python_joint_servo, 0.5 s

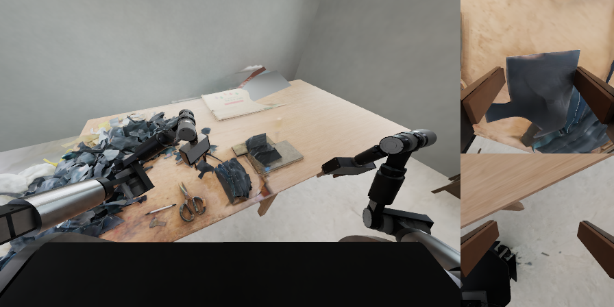R joints 133 -64 -86 -115 37 141 15, 479 -478 102, 24 1 -97, -2 -100 -2, 74. L joints -139 -94 150 -96 -46 119 -131, 555 164 97, 0 0 -100, 82 -58 0, 63. Torso joints 508. Base. Camera 135 1 656, 66 0 -75, 0 -100 0
right.servo_j([2.316, -1.110, -1.509, -1.999, 0.640, 2.470, 0.255])
right.gripper.move(0.074)
left.servo_j([-2.424, -1.641, 2.617, -1.672, -0.802, 2.069, -2.289])
left.gripper.move(0.063)
torso.move(0.508)
base.move(0.000, 0.000, 0.000)

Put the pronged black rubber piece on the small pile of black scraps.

left.servo_j([-2.434, -1.642, 2.607, -1.628, -0.795, 2.051, -2.260])
left.gripper.move(0.023)
base.move(0.001, 0.000, -0.002)
